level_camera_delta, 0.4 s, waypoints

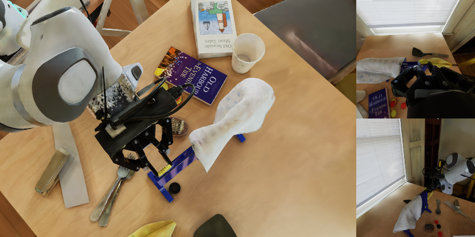R -35 680 82, 44 70 -56, -78 0 -63, 30. Camera 941, 0 97 26, 100 0 0

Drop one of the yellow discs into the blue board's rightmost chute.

R499503499499499501470
